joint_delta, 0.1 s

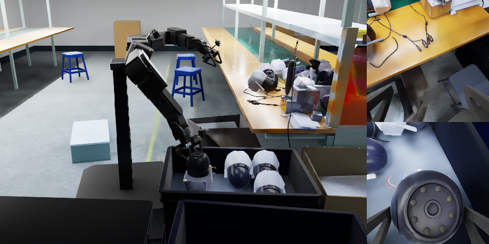R joints -66 92 119 -98 -117 -31 -6, 342 -621 -44, 42 -40 -82, -58 -81 10, 98. L joints 93 -48 -93 117 92 37 -42, 600 130 236, 62 -38 -69, -54 -84 -1, 99. Torso joints 121. Base. Camera 102 -2050 658, 12 93 -34, 99 -13 0

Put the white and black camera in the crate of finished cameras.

R519468519534471520463486 L500500500500500500500501 B500500500
